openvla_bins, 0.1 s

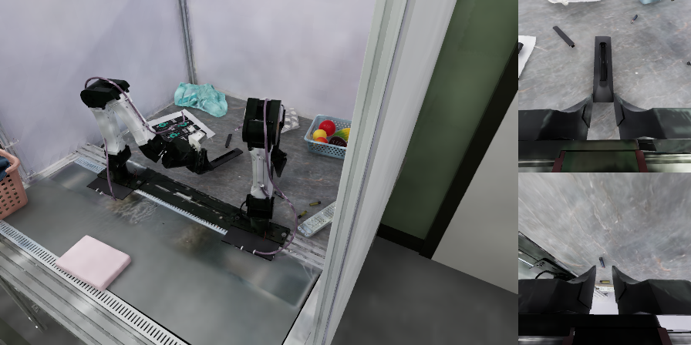R 54 8 1308, -9 78 62, 83 -28 49, 31. L -208 -31 1382, 69 -11 72, 68 43 -59, 44. Camera 902, 0 -77 -64

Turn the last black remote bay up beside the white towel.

128 130 127 126 127 122 89 128 129 129 128 128 128 0
